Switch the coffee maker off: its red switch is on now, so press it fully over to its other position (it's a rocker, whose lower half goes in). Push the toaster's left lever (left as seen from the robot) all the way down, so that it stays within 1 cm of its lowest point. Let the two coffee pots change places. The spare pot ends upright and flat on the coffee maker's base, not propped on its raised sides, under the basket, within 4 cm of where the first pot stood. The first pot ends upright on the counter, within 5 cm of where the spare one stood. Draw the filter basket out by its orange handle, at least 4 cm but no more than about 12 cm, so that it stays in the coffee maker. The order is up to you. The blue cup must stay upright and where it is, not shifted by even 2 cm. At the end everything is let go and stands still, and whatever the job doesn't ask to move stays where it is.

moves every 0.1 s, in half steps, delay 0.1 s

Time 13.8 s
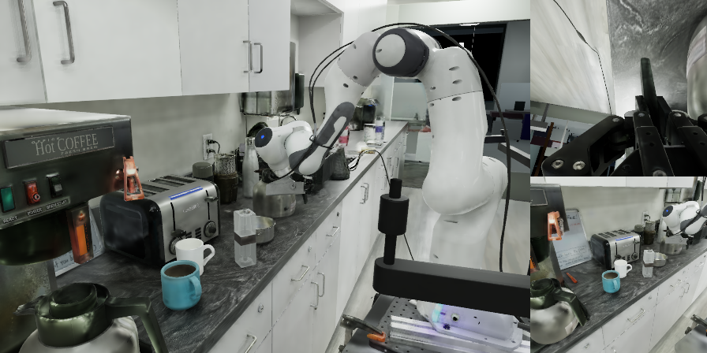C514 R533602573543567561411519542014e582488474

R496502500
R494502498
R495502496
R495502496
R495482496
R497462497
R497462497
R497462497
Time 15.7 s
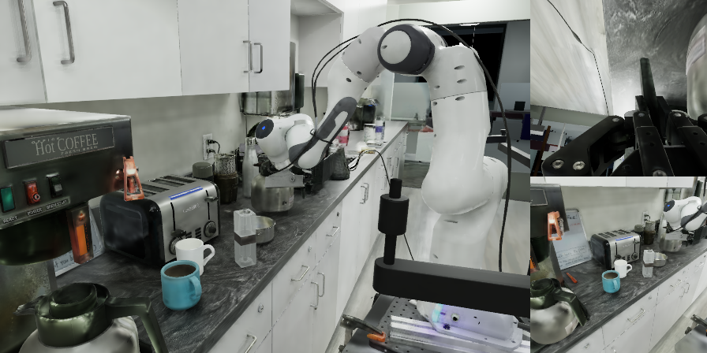C514 R532597573541568561411517542014e584486472

R503504497
hold
hold
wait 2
R506486502501504498490
R514472504501508498490
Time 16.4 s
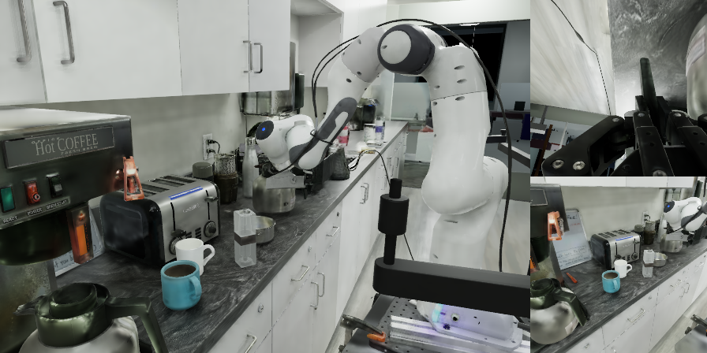C514 R533597572543568560411518543014e584486472

R533458510500520500490
R547450516500530500490
R568450525501538503490
R583458534501542503490
R595472543501542503490
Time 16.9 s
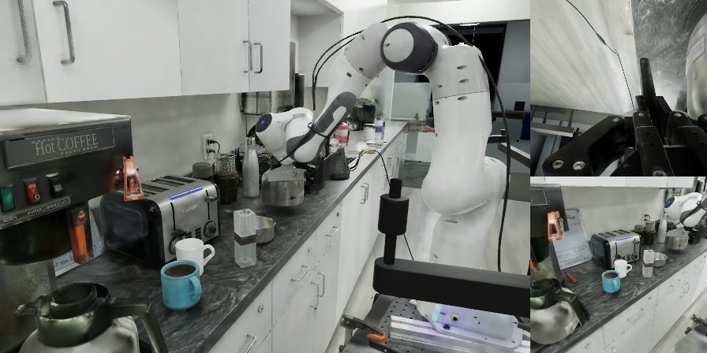C514 R543591573553567551421518558014e585485471

R600486552500540500490
R594502556502534501490
R583518556502530501490
R561536550502524501490
R544550543502518501490
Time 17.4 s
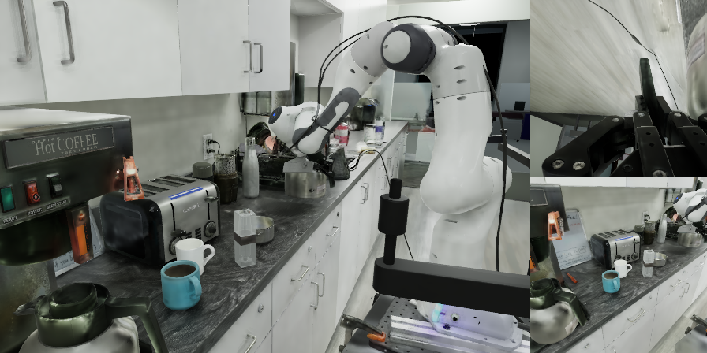C514 R562589580563567539435519573014e587485474

R524558535502512501490
R509560530501508503490
R499556528
R494552528
R492546529
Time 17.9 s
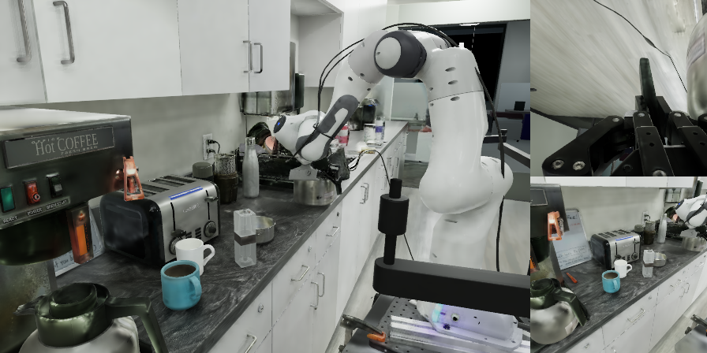C514 R566598581566567534439520577014e586488478

R494544528
R494532530
R494522530
R494516530
R496516529
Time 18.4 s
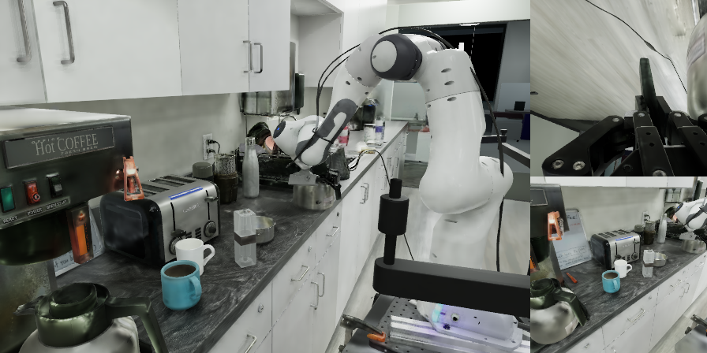C514 R566601581566567534440520577014e584489480

R496516529
R498514525
R498512519
R498508510
R499506502
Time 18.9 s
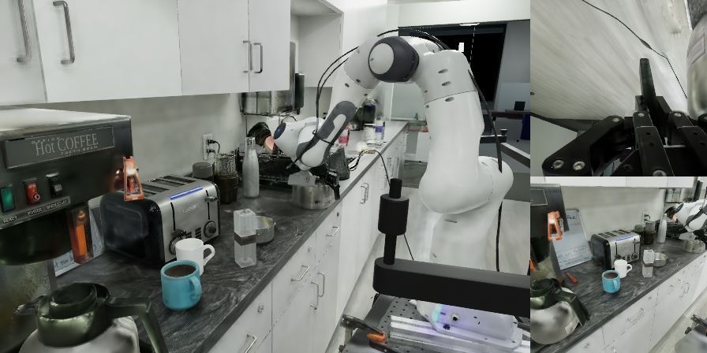C514 R566602585565567536439518577014e584490482

R499506497
R501506494
R501506494
R501506494
R501506494
R501506494
R501506494
R501506494
R501506494
R501506494
R501506494
R501506494
R501506494
R501506494
R501506494
R501506494
R501506494498500499516
R501506494498500499516
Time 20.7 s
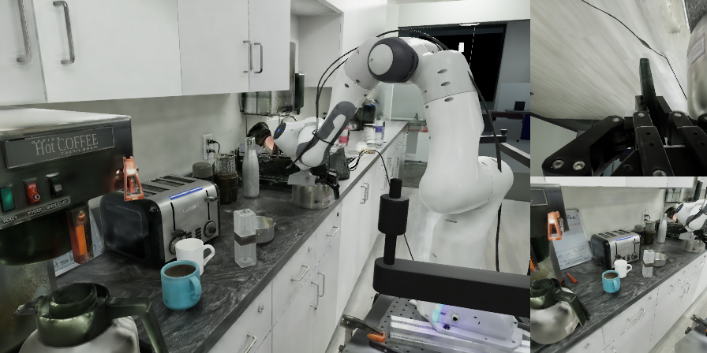C514 R566602585565567536439517577014e584491482

R501506494498500499516
R502502496498500499507
R501494503
R501492503
R500492504
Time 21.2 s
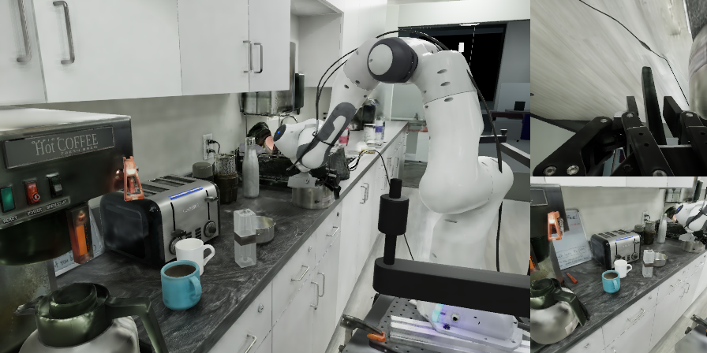C514 R565604584564568536439518577030e584491482

R500492504
R500492504
R501492503
R501494503
R486490483
R468488464
R446480438496492500500
R433474414490484502500
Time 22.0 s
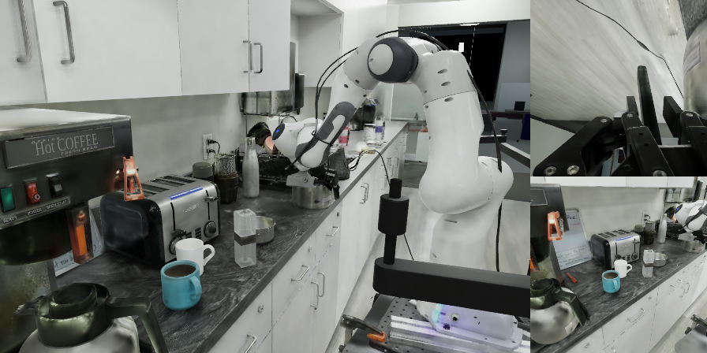C514 R561603583563568537437517576030e584490480

R424464395481468503500
R426458385474456504500
R427450381468444504500
R431446383465438506500
R435442383463434506500
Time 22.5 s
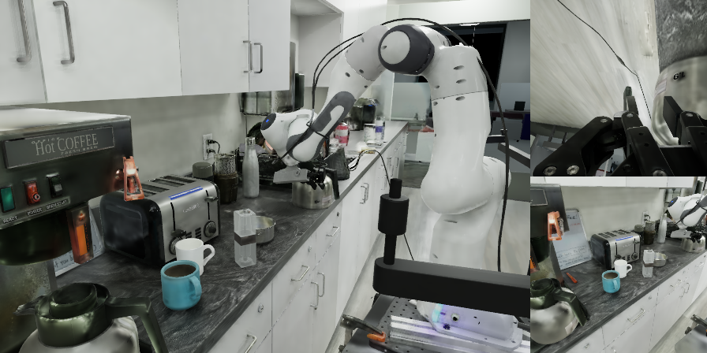C514 R544596566551576542419525553030e587484469

R440440382463432504500
R440442378466428503500
R437444374469426502500
R433448368471424501500
R428452364473422501500
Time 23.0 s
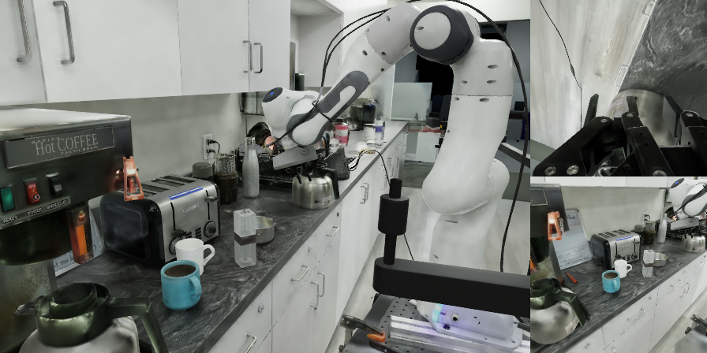C514 R529584547530586542405531506030e596478454

R423456360476420505500
R421460357477418508500
R420464354479418508500
R418466353478418510500
R416470352478418510500
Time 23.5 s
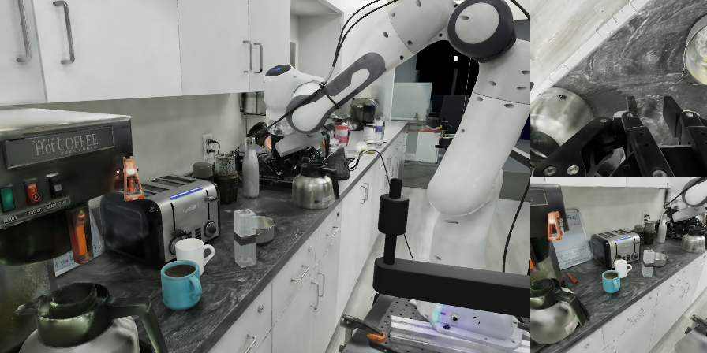C514 R510575521505592538415524453030e605477442

R415472354477418512500
R414474356477418512500
R413476358476420511500
R413480358474420510500
R411480359474420510500
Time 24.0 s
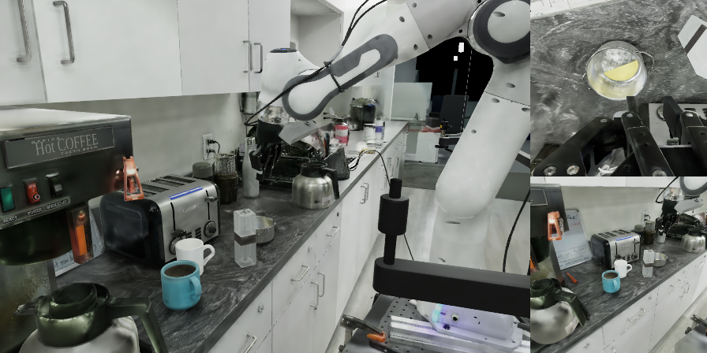C514 R493569493484597520450509414030e611476438

R411480359474420510500
R408482360476420511500
R409492358476420509500
R410500356479418508500
R413510353479418508500
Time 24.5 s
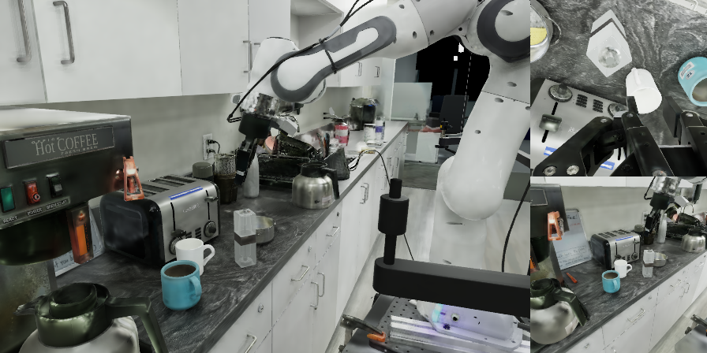C514 R478565465472596494501494400030e609476441

R417514350478418510500
R422520348479420513500
R426524350479420513500
R430528350478422515505
R433532349476422516505
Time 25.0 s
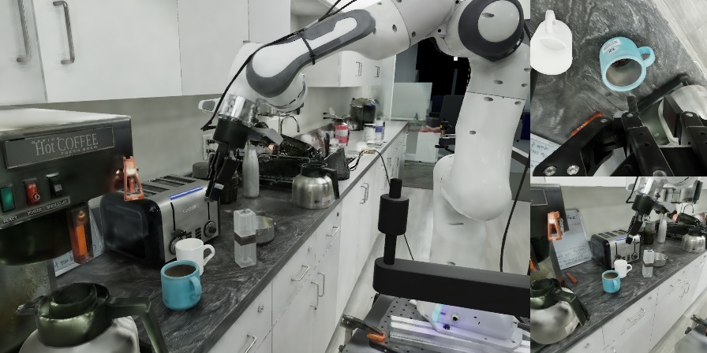C514 R465567436473591468551486415032e597478443

R434536345473424517505
R435542343471424516500
R438544340467424516500
R443544340465426515500
R452542350464432513500
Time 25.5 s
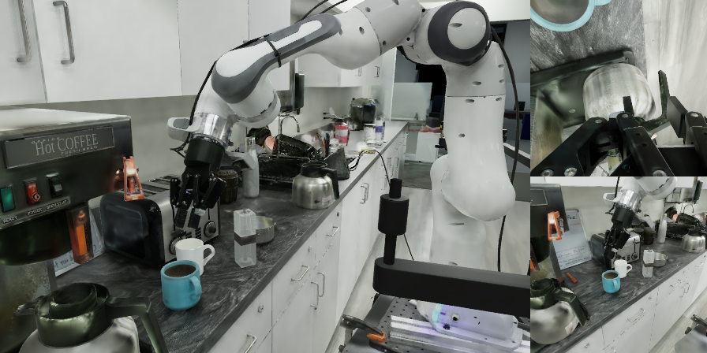C514 R457574406485580442587483453037e580482443

R458538362463438510500
R468536384467450505500
R475536402471460502500
R480526437480474500500
R484516462487486499500
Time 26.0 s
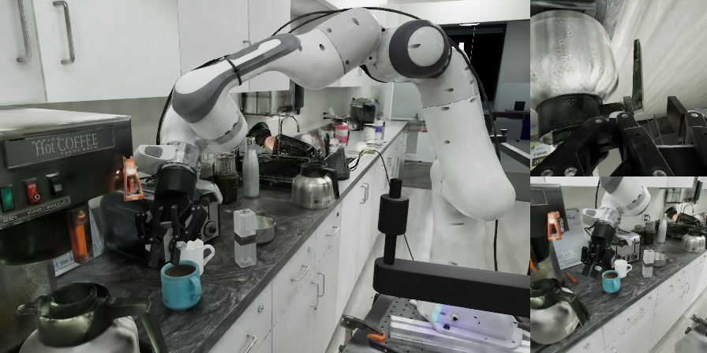C514 R454580385502568427597482485037e565490444

R488504482492494499500
R493498491494496498500
R497498492494498498500
R497500492
R498504495
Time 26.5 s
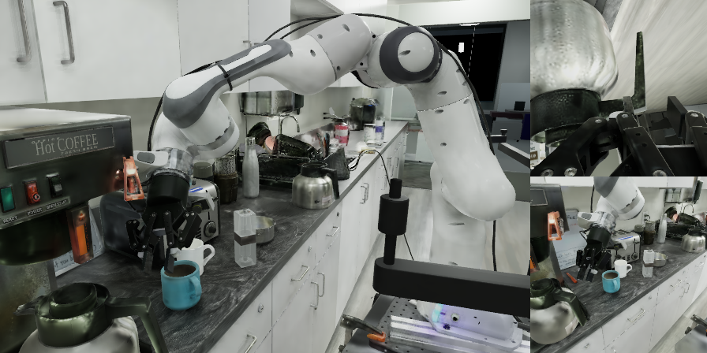C514 R452580384503567426598482488037e561492444

R497506497
R498506499
hold
hold
hold
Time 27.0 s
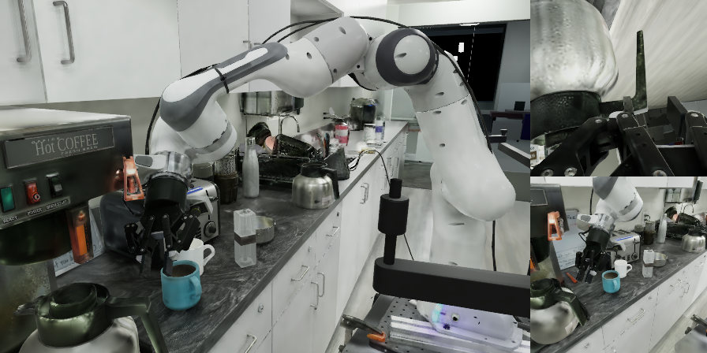C514 R452582383504566425597481489037e559494444

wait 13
R500524489495488502500
R496548479491478505500
R498568469488472503500
R497580462488470503500
R496576455488476502500
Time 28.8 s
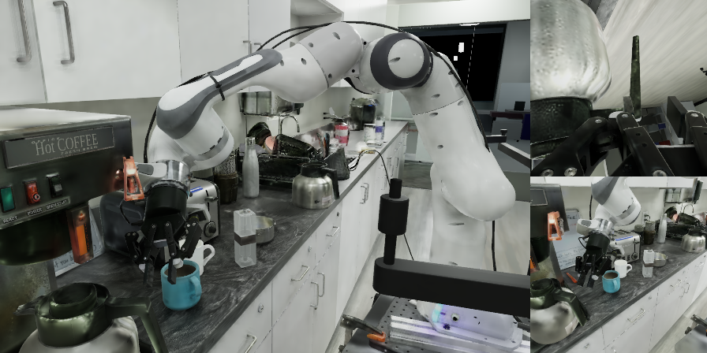C514 R454587381512562423598482501037e556497444

R494568449489482500500
R492548444491488500500
R491534441494490499500
R492522438496494500500
R494518434496496500500
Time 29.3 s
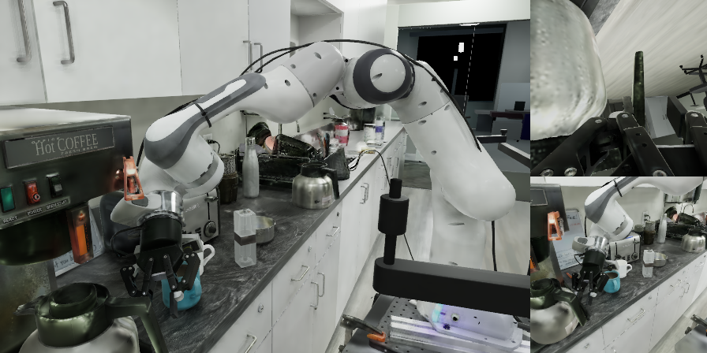C514 R456596372519558421598482510037e549503444

R492514448
R486512466
R483512479499502502463
R481512488499502502463
R483510488499502502467
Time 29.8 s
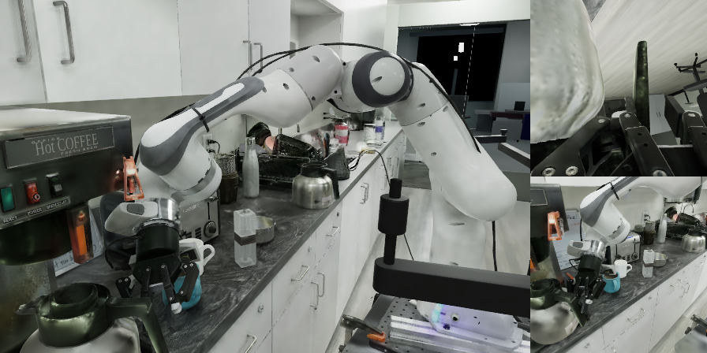C514 R456597367520557420598482512023e548505443

R491510492500502500478
R496506494500500500486
R497506497502500501486
R499506497502500501486
R499506497
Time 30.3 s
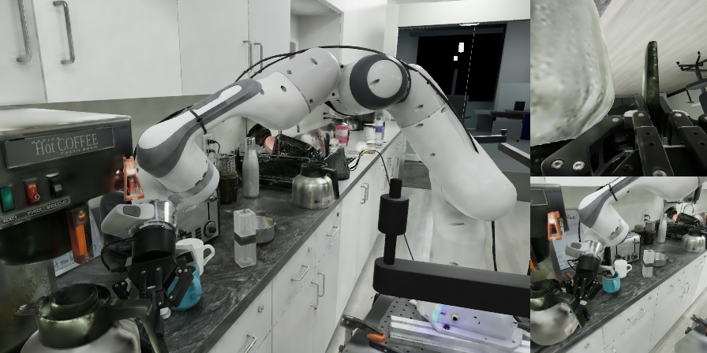C514 R455597366519556420598482511015e547506442

R498506499
R498506499
R498506499
R500488500
R500470500
R499472502
R499472502
R499472502
R499472502
R499472502
R501472503
R500474504
R502474505
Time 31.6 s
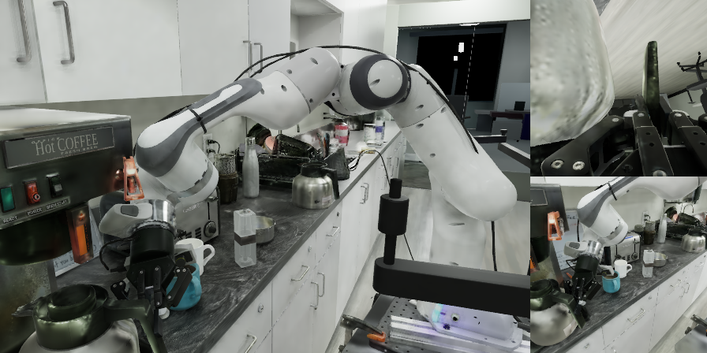C514 R455596366520557420598481511015e547506442

R503476503
R505482504
R506488502
R507496503
R509500504
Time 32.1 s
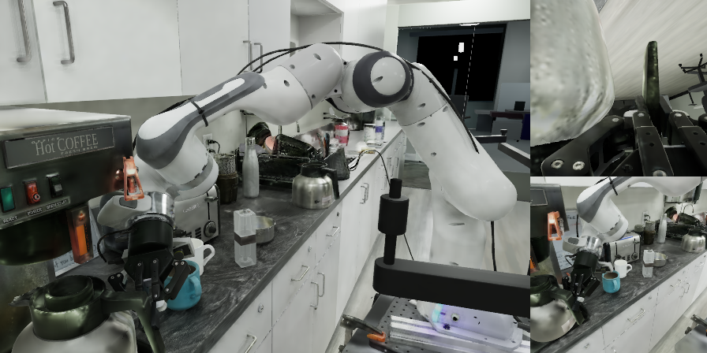C514 R454593366519558420598483511015e548505442

R507504503
R505504504
R504504502
hold
hold
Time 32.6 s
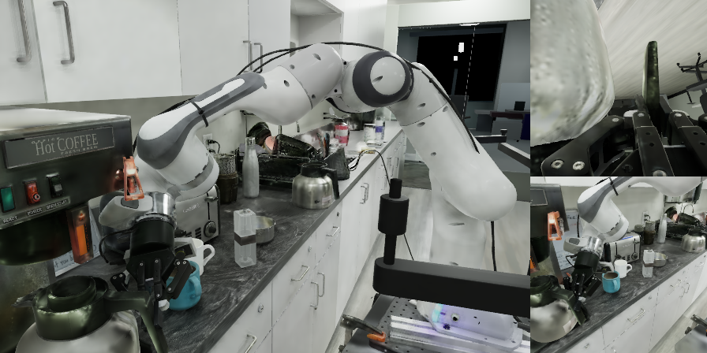C514 R455594366520557420598482511015e548504442

hold
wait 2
R530486502501502503490
R561474505503506503490
R592456514503510503490
R612444524502514505490
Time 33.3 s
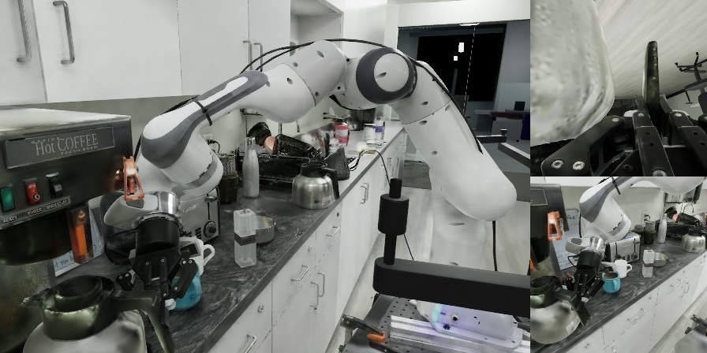C514 R460592366520557420598481511015e553500443

R621432548502514505490
R627426570502516505490
R624418595505516504490
R623410612503514503490
R616402624501514503490
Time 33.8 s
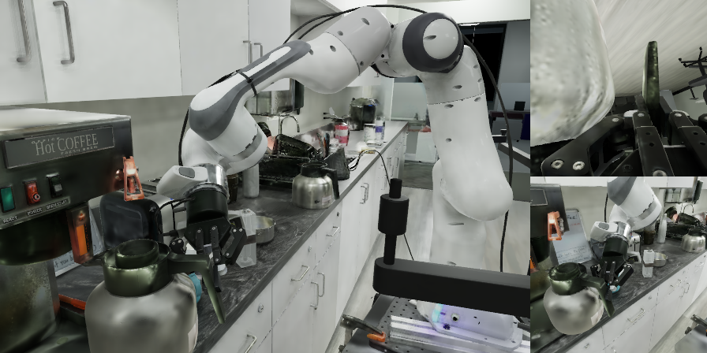C514 R481579377515557419598481505015e576485443

R607398631498514504490
R593398636498518504490
R583398636498518506490
R570402640500522504490
R563408641500522504490
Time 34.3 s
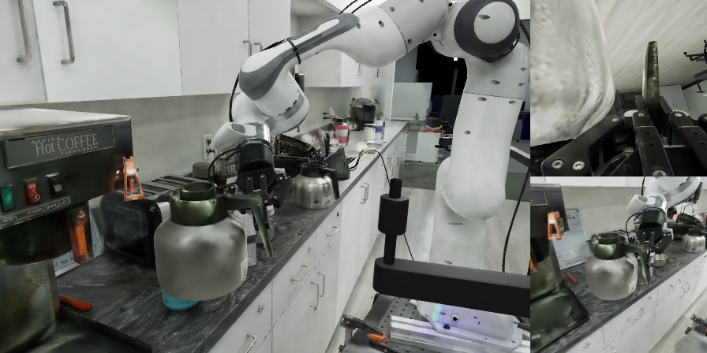C514 R498562402508556418598481496015e601477441

R553412645501526503490
R544414645502530501490
R532420647501536498490
R525424648501540498490
R518436650501544498490
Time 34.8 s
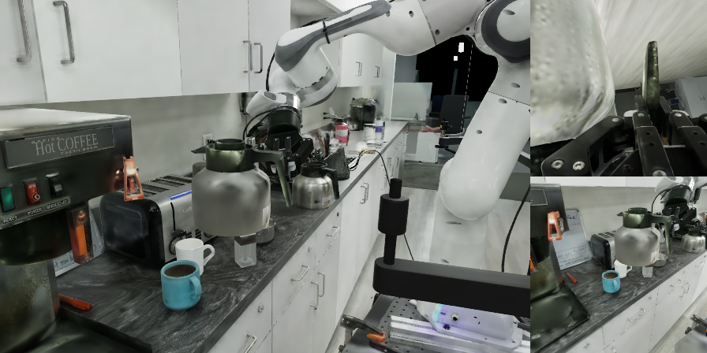C514 R507548430492556418596483479015e616477438

R513448652501546498490
R508464652501550498490
R506474653499552497490
R502488656499556497490
R493500661502560496490
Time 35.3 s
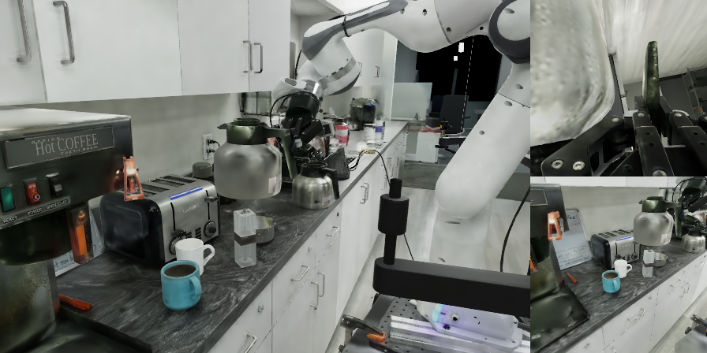C514 R510543457469555423586482452015e622478437

R487512665503564497490
R485516666503564497490
R481522670501564498490
R475522672500566500490
R470528681499566502490
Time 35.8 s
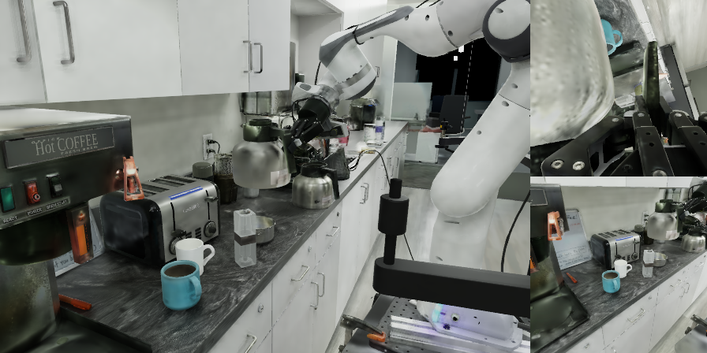C514 R511548485444557440563482424015e622478437

R464534687498564499490
R464544694498562499490
R463550700498558499490
R461558705500554500490
R460564712501550498490
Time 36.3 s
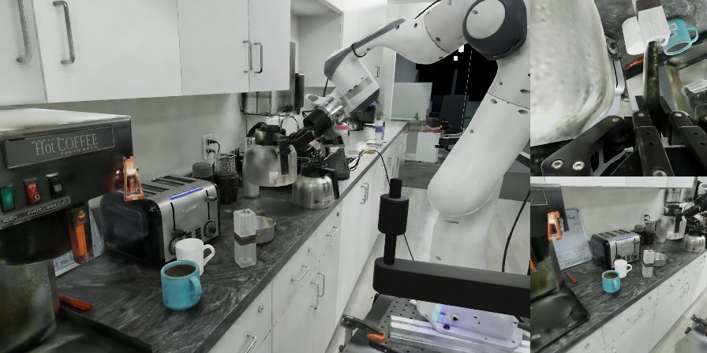C514 R508557515425556464530481407015e615477444

R461574710503544499490
R464584704504540500490
R470596685507532499490
R474604665507528499490
R479606633507520499490
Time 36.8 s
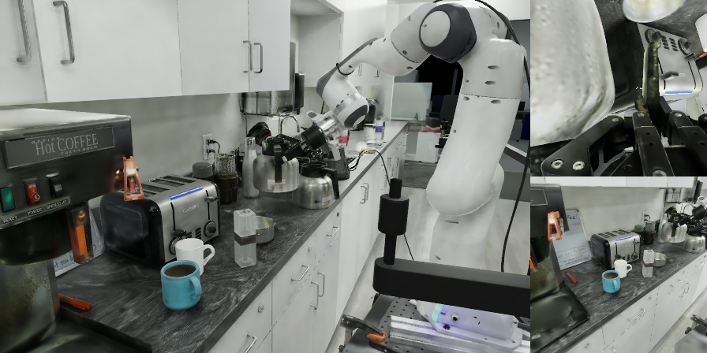C514 R505573544418555483507481402015e602479459

R483606604507514499490
R487598575506510496490
R489588556504506495490
R490556544506504496490
R490528539506502496490
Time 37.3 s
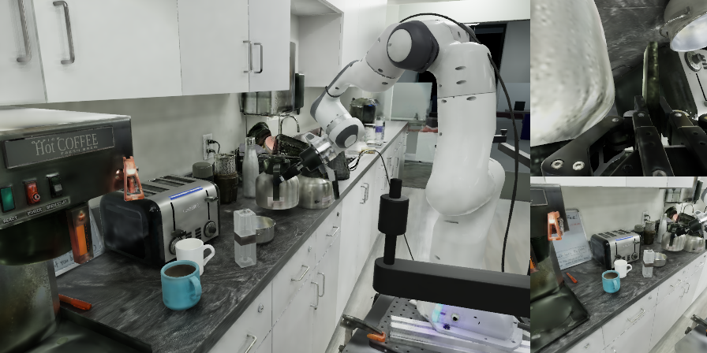C514 R505592552418556487501479402015e592483470

R489506536507502499490
R489496536507502499490
R489494535507502499490
R491498531507502499490
R494502528505502498490
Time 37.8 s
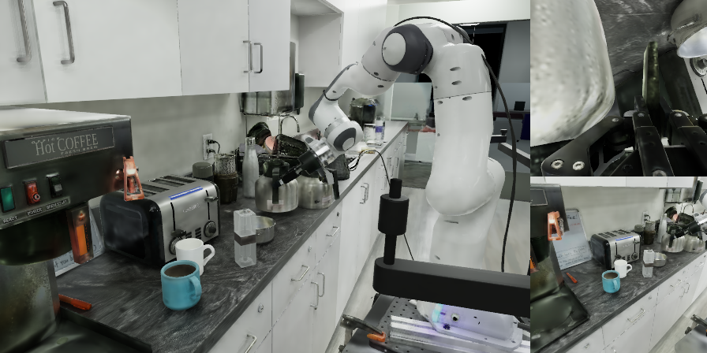C514 R504592554418556488501481402015e590484472

R496506520
R498508510
R500506504
hold
hold
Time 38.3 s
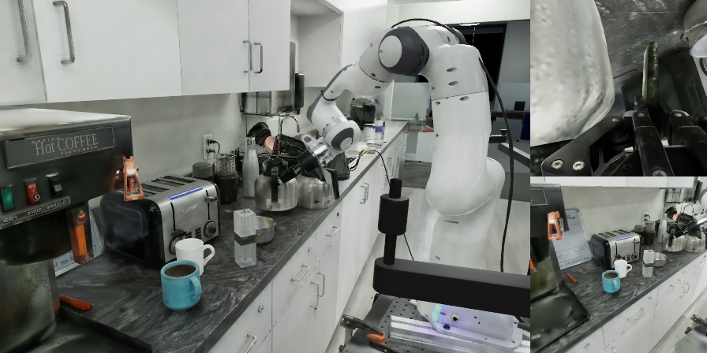C514 R503593557419557490500482402015e589485474

R501496498
R501496498
R501510498
R500524500
R501536498
R502546496
R502546496
